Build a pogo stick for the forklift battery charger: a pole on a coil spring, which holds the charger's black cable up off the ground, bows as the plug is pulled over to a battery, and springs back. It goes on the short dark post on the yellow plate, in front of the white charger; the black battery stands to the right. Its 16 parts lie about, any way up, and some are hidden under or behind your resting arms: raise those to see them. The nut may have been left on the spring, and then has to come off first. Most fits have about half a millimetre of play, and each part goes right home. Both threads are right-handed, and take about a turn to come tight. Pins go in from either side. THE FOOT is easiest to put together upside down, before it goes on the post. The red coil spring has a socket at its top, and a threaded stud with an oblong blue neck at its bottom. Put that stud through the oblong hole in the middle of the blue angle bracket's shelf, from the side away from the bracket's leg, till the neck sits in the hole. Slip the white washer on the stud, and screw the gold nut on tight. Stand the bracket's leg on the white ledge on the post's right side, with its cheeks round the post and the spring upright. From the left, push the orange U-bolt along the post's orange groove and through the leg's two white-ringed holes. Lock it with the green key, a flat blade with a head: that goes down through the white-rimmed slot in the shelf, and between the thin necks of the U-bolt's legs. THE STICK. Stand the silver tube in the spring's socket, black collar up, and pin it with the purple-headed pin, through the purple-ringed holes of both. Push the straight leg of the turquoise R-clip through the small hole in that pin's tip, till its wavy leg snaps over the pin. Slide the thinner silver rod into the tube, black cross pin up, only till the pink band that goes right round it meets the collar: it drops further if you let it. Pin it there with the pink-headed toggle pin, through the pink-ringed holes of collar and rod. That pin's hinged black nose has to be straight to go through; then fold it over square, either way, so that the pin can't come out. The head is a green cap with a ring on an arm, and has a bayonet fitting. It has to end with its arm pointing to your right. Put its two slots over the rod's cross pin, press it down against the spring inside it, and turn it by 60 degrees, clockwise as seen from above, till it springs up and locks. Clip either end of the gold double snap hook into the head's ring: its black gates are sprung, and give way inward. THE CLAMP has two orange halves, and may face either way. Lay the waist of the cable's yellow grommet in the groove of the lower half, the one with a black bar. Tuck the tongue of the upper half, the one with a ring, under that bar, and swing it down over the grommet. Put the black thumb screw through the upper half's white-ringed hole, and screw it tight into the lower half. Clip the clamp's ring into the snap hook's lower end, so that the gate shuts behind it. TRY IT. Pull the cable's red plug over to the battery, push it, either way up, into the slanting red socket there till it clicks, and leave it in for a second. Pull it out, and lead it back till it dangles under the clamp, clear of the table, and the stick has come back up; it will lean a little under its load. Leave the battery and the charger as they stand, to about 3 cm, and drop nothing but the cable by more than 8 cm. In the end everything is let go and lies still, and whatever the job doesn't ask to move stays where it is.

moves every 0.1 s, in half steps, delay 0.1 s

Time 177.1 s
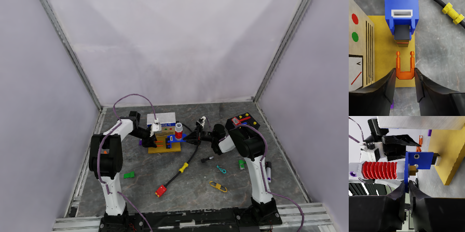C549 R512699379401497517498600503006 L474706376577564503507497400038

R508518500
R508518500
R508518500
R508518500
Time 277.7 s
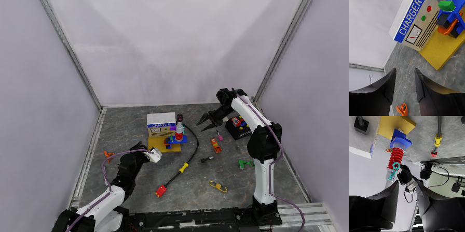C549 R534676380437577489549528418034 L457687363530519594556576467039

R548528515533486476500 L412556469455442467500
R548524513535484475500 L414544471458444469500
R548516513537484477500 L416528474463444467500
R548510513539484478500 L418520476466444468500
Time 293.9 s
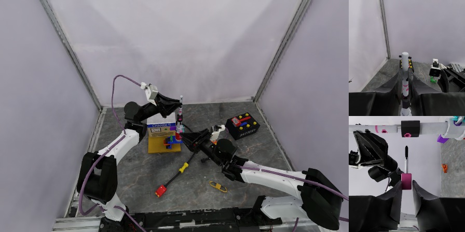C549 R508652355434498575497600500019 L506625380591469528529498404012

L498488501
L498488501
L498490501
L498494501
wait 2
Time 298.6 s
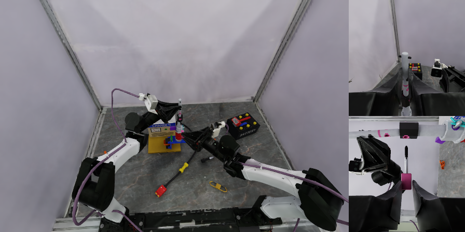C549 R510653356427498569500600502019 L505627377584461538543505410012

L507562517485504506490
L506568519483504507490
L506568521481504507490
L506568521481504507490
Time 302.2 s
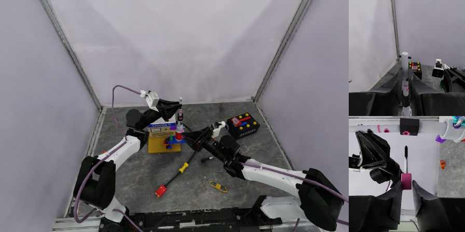C549 R510653356427498569499600502019 L506627379585464539543502410012

L500486494
L500490494498500501490
L498490494
L498490494
L498490494
L498490494
L498490494
L499490496
L499490498
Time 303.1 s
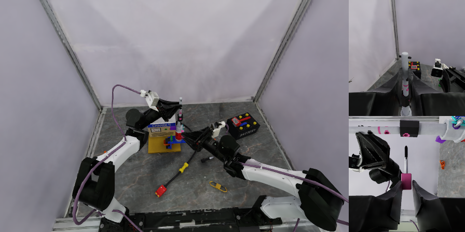C549 R510653356427498569499600502019 L506627379585465540543501410012

L499490498
L499490498
L499490498
L498490499
L499492498
L499492498
L499492498
L500494500
L500494500
L500494500
L500494500
L500494500
L499494498
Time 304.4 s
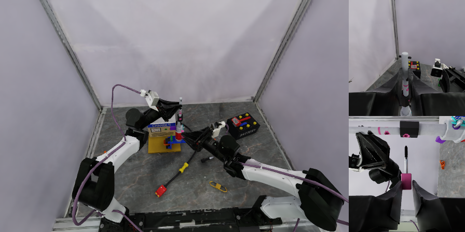C549 R510653356427498569499600502019 L506627379585466540543500410012

L499494498
L499494498
L499496498
L499496498
L497488497506500498490
L498482494512500497490
L497484497512500497490
L499488498510500497490
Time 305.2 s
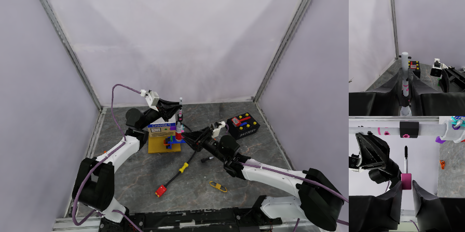C549 R510653356427498569499600502019 L506627378585466539542501409012

L498488501509500495490
L500488500509500495490
L498488501509500495490
L498488501509498495490
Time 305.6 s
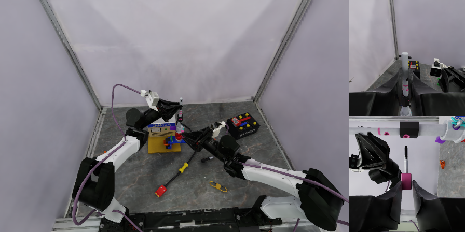C549 R510653356427498569499600502019 L506627378586466539541501409012

L498488501509498495490
L498488501509498495490
L498488501507498496490
L498488501505498496490
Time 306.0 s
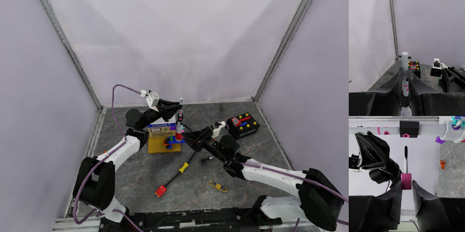C549 R510653356427498569499600502019 L506627378586465538541502409012

L498488499
L496488499
L496490501
L498492501
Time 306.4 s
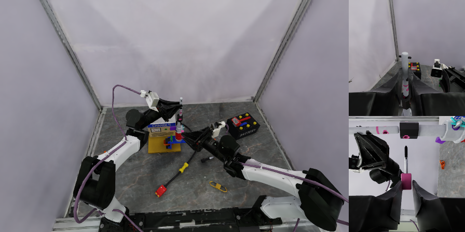C549 R510653356427498569499600502019 L506626378585464537541504409012

L498494501
L498496501
L498496501
hold
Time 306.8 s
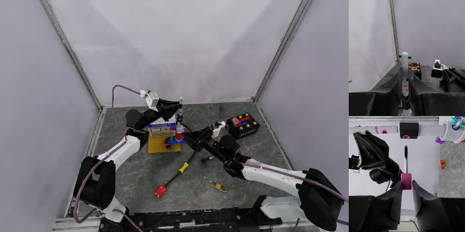C549 R510653356427498569499600502019 L506626378585463538542504409012

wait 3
L499500498
L499504498
L499508498
L498510501498500501490
L498514501
L500518500496500501490
L500516500
L500516500
L500518500
L500516500
L500516500
L500516500
L500516500
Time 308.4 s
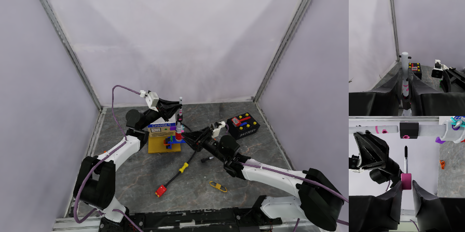C549 R510653356427498569499600502019 L506626379585463538542503409012

L499510498
L499504498
hold
hold
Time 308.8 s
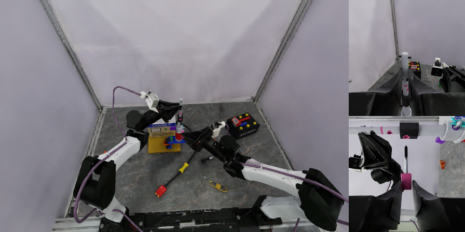C549 R510653356427498569499600502019 L506628379585464539542502409012

hold
L500502500
L500506500
L498510501498500501490
L499514502
L499514504
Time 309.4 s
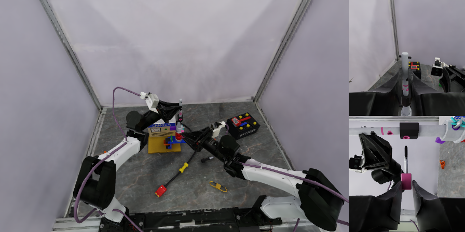C549 R510653356427498569499600502019 L506629378585464539542502409012

L499514504
L499516504499502502490
L500520506
L500520506
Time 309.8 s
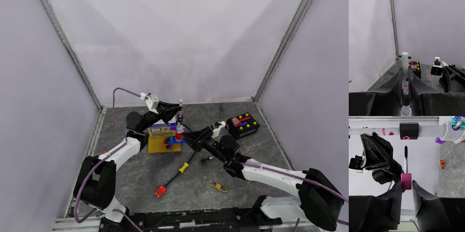C549 R510653356427498569499600502019 L506629378585464539542502409012

L500520506
L502520506
L502518506
L502518506
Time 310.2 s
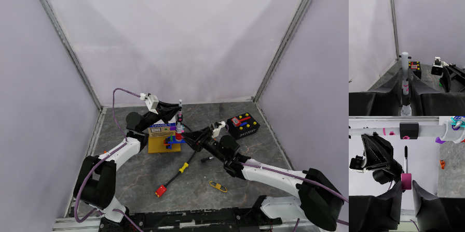C549 R510653356427498569499600502019 L505629378585463539542503409012

L502518506
L502516506
L502512501
L502504499
hold
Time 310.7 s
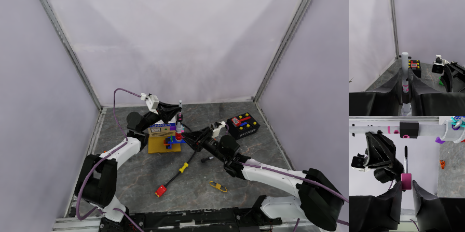C549 R510653356427498569499600502019 L505631379585465539542502409012

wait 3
L500504500
L500508500
L500512500
L500516500
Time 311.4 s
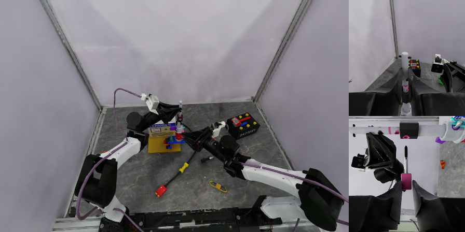C549 R510653356427498569499600502019 L506632379586465538541502409012

L501516502
L501514502
L498512501
L498510499
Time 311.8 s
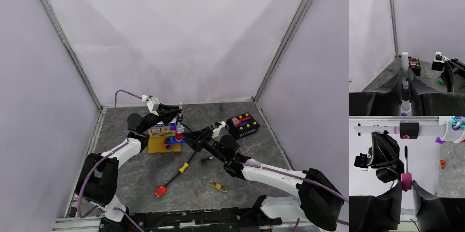C549 R510653356427498569499600502019 L506635379586466538541501409012

L499506498
hold
hold
hold
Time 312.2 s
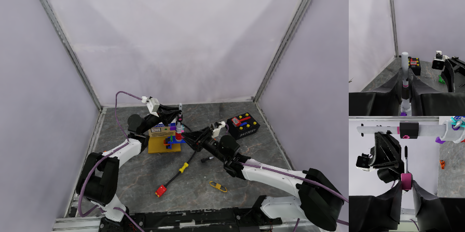C549 R510653356427498569499600502019 L506636379586466538541501409012

hold
hold
hold
hold
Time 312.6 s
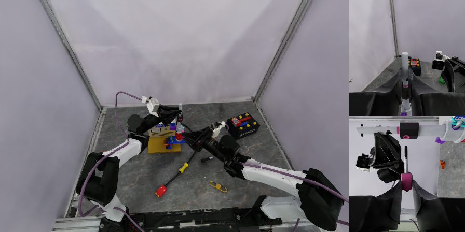C549 R510653356427498569499600502019 L505636379586465538541502409012

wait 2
R499500504499502504490 L500502500
R500500508498502509490 L501504502
R499500513498502507490
R498502515500502506490
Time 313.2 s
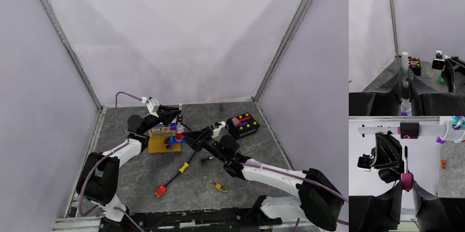C549 R510653356427498569498600502019 L505636379586465538541502409012

R497506518
R498504521499504502490
R499500519
R501494516
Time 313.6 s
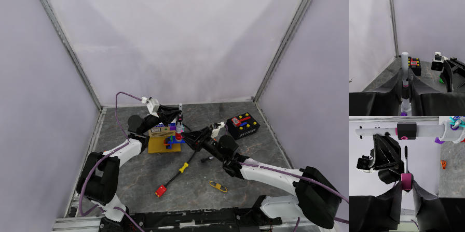C549 R509654356427498569498600500019 L506636379586465538541502409012

R500492515
R500492515
R500492515
R500492515
R502492514
R501486510
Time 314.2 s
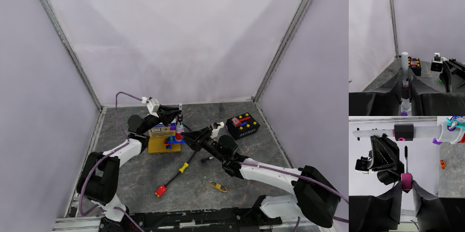C549 R509655357428499569498600499019 L506636379586465538541502409012

R500482506506502505490
R499482504506500505490
R501490502
R500498500
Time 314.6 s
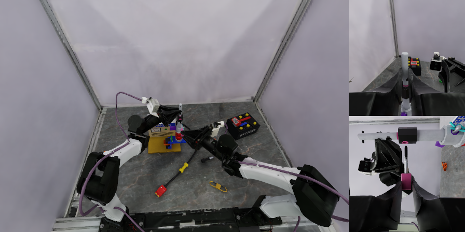C549 R509653358428496570496600501019 L506636379586465538541502409012

hold
R499502496
R499504498
R499504496
R499504498
R499504498
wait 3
R498504501498502499490
R497506505
R496506507
R496506507
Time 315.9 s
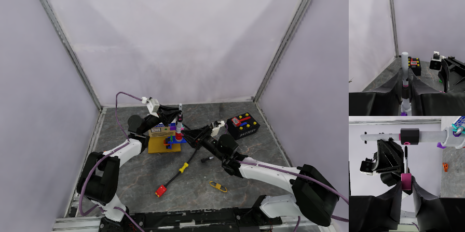C549 R509653359429496570496600502019 L506636379586465538541502409012

R496502509
R497498511
R496494509
R498496509
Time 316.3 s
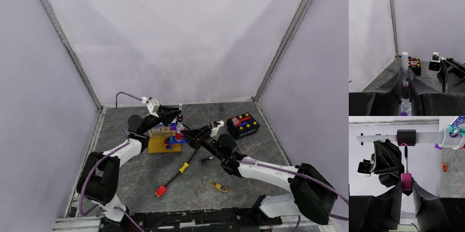C549 R509654360429497570496600501019 L506636379586465538541502409012

R499496504
R499496504
R499496504
R499496504
R499496504
R499496504
hold
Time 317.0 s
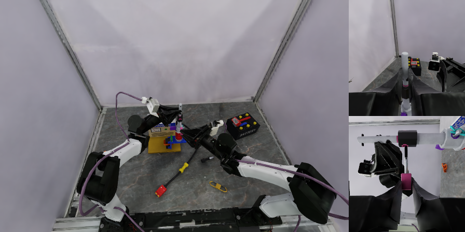C549 R509653360429496570496600501019 L505636379585465538542502409012

hold
R500504500
hold
R499504498
R500504500
R500504500
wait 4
R501500502500502500490
R501500504
R500500506
R501500510
R499498513500504500490
R500498515
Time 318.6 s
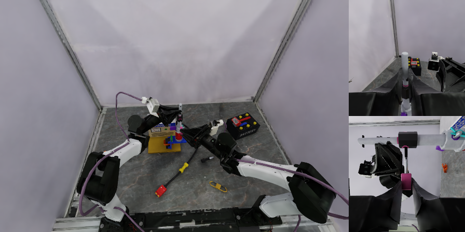C549 R508653361429497570496600501019 L505636379585465538542502409012

R501500510
R502500508
R502500506
R501500504
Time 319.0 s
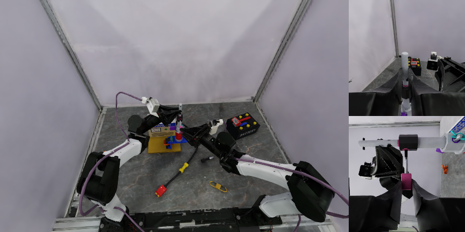C549 R508653362430497571496600501019 L505636379585465538542502409012

R501500504
R501500504
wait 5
R501500504
R500500506
R500500508
R498500509500502500490
R499500511
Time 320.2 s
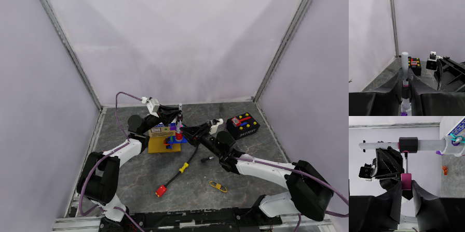C549 R508653363430497572496600501019 L505636379585465539542501409012

R499500513
R501500510
R502500508
R504500507 L503500495
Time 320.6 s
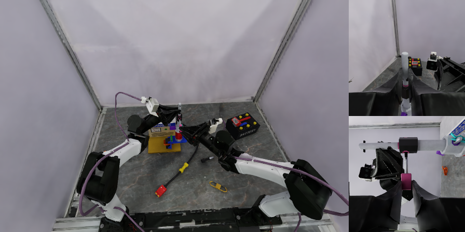C549 R508653364430497572496600501019 L505636380585465540543501410012

R504500507 L501500496
R504500507
R504500505
R504500505
R504500505
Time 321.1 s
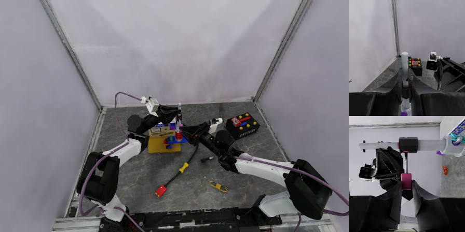C549 R508653364430497571496600501019 L505636380585465540543501410012

R504500505
R504500505
R504500505
R504500505
R504500505
R504500505
R503500503
R503500503
R502500506
R502500508
R503500512
R501498512
R502498514 L503500497
R504500515 L505500494
R504498515 L507500494
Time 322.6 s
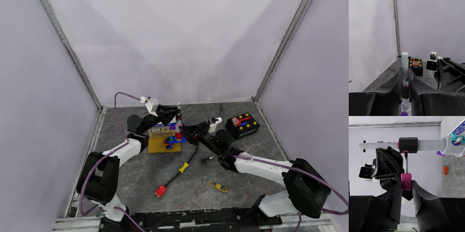C549 R507653364429497571496600501019 L504636381584464541544501410012

R505498517 L507500494
R505498517500506500490 L506500492
R504498515500508500490 L506500492
R504500515500508500490 L508500491
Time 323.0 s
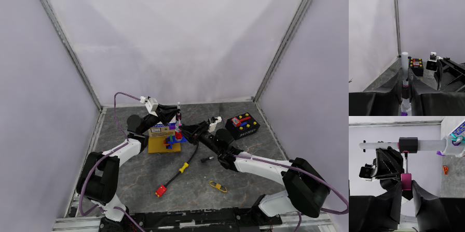C549 R507653365428497570496600501019 L504636381584464541545501410012

R506500515500508500490 L508500491
R506498515500508500490 L508502491
R506500515500508500490 L506500492
R506500515500508500490 L506502492
R506500515500508500490 L506500492
R506500515500508500490 L506500492
R506500515500508500490 L506500492
R506500515500508500490 L506500492
R506500515500508500490 L506502492
R506500515500508500490 L506500492
R506500515500508500490 L507500494
R507500510500508500490 L507500494
R508500506500506500490 L507502494
R509500502500506500490 L506500492
R511500495 L507500494
R510500497 L506500492498504501519
R510500497 L507500494498504501519
R510500497 L505502494498504501517
R509500495 L495500506
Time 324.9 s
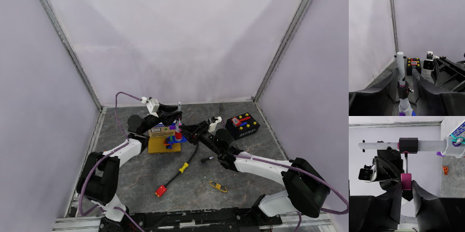C549 R508653366430497572496600501019 L507637377587466535538503408030

R498500480 L472492533496482493500
R496500478 L469492536496480493500
R496500478 L470492534496480493500
R494500481500494500490 L459496524496482493500
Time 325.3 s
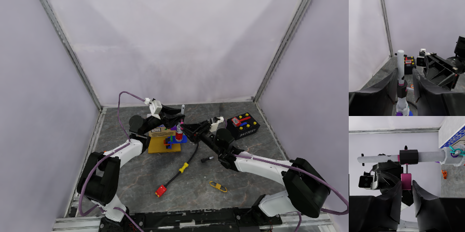C549 R509653367433497574496600501019 L509637375589467531534504406031

R494500481500492500490 L446500514496484493500
R491500484500492500490 L440524509494490502500
R491498484500492500490 L443542506495498510500
R490500488500492500490 L454554505494504516500
